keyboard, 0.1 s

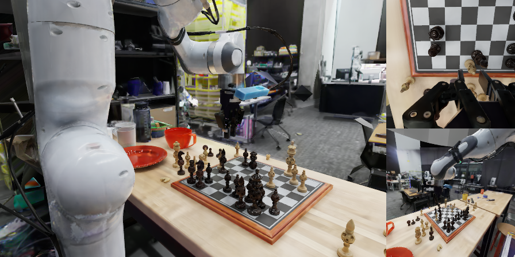R 129 239 829, 2 100 2, -75 3 -66, 27. Camera 395, 0 25 97, 100 1 0

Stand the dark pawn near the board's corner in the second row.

> d9 f4 w6 x1
